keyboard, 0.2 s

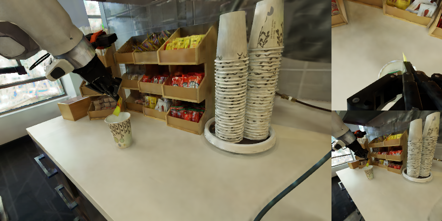R -188 156 525, 18 82 54, 94 1 -33, 0. Camera 342, -4 39 92, 99 11 0

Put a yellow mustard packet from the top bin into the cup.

> x1
